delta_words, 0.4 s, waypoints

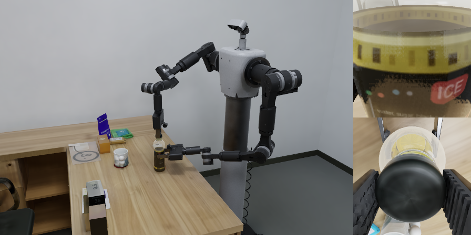R -107 742 1731, 0 100 0, -10 0 -100, 40. L -101 869 1732, -99 13 7, 7 -1 100, 67. Camera 983, 0 34 94, 100 0 0

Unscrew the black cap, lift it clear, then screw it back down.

R down 3 cw 7 close 40 L right 0 tipaway 0 close 41
